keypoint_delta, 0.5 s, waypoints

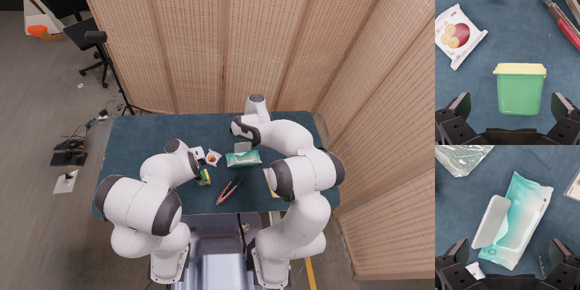R 197 1054 689, 3 100 -2, 54 -3 -84, 85. L -77 1112 525, 28 95 11, 32 1 -95, 85. Camera 1242, 2 85 53, 100 -2 0

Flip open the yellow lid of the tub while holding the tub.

R514497490493498508497503500 L549494506429512470423512478
